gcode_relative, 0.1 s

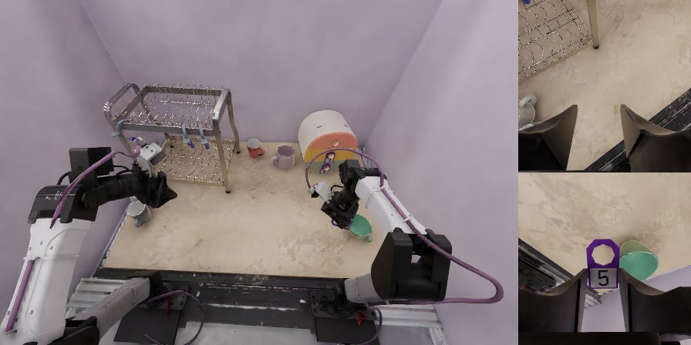R 248 -325 121, 6 7 -100, 84 -54 1, 39. L 238 244 307, 66 -47 -58, -58 -81 1, 55. Camera -91 -47 801, 63 4 -78, 4 -100 -1

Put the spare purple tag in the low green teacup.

T1 G91 G1 X1.7 Y-7.2 Z0.1 A-1.4 B0.9 C0.3 S27.9
T2 G91 G1 X0.0 Y0.0 Z0.0 A0.0 B0.0 C0.0 S55.2
